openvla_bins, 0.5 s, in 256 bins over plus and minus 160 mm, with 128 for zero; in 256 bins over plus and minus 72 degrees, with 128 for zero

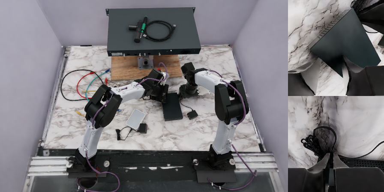R 218 5 1078, 6 39 92, 11 91 -40, 7. L 106 18 1057, 58 13 81, 78 21 -59, 40. Camera 965, 0 -49 -87

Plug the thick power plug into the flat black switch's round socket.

146 128 130 128 132 130 69 110 126 127 127 124 127 115
